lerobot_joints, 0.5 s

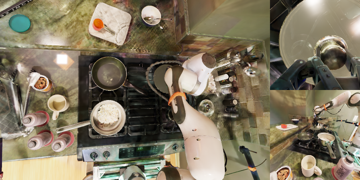R joints -17 22 0 -95 0 120 17, 640 -198 112, 0 0 -100, 57 82 0, 44. Camera 444 216 929, 13 -23 -96, -1 -97 23
{"j1.pos": -17.0, "j2.pos": 22.5, "j3.pos": -0.4, "j4.pos": -95.0, "j5.pos": 0.5, "j6.pos": 119.8, "j7.pos": 17.4, "grip.pos": 49}

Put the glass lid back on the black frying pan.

{"j1.pos": -11.9, "j2.pos": 14.5, "j3.pos": 1.4, "j4.pos": -93.6, "j5.pos": -0.4, "j6.pos": 110.2, "j7.pos": 19.2, "grip.pos": 4}
